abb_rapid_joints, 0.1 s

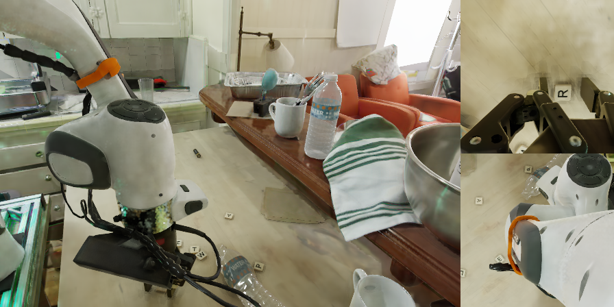R joints -3 3 -32 -156 7 160 -92, 322 -233 17, 1 1 -100, -77 64 0, 42. Camera 280 -588 474, 40 79 -46, 90 -43 3
MoveAbsJ [-2.7,3.4,-31.9,-156.4,7.0,159.6,-92.1], vmax, fine, tool0;
g_MoveTo 41.7;

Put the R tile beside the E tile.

MoveAbsJ [-2.8,4.2,-31.5,-156.0,7.2,160.3,-92.2], vmax, fine, tool0;
g_MoveTo 40.8;
